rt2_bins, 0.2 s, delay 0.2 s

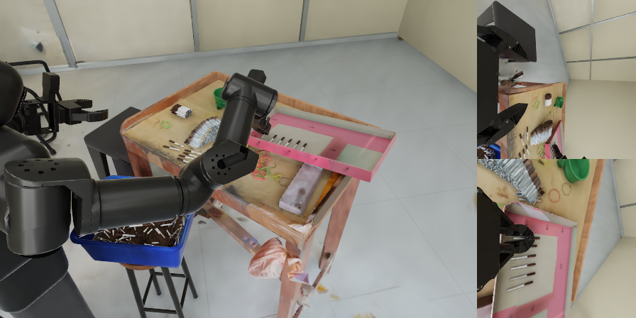R 701 -276 49, 62 -9 -78, 1 -99 13, 3. L 473 226 99, 94 -16 -31, -16 -99 3, 94. Camera -141 -671 695, 66 39 -64, 51 -86 0

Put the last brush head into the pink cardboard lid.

0 128 128 126 129 128 128 255 128 128 128 128 128 128 0
